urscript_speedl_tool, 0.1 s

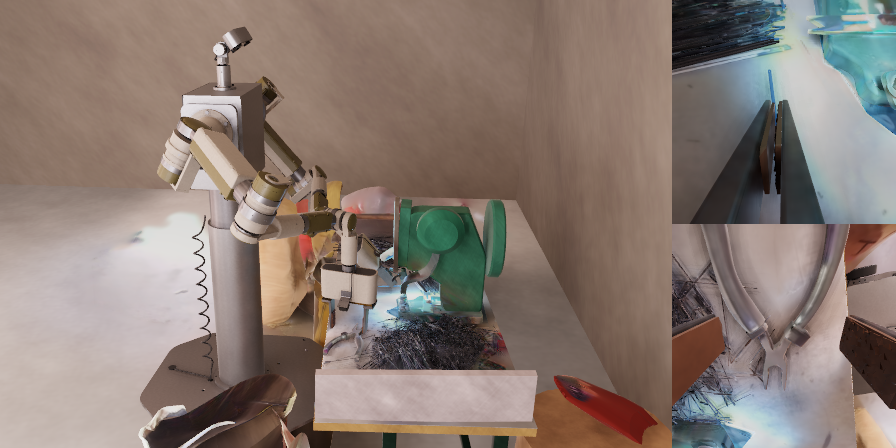R 35 850 1525, 0 100 0, -94 0 33, 84. L 176 862 1826, 67 74 -6, -8 0 -100, 2. Camera 901, 0 34 94, 100 0 0

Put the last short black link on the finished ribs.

speedl(in_tool([0.000, 0.000, 0.000, 0.00, 0.00, 0.00]), a=5) # right
rq_move(0) # right
speedl(in_tool([-0.004, -0.009, -0.008, 0.00, 0.00, 0.00]), a=5) # left
rq_move(255) # left
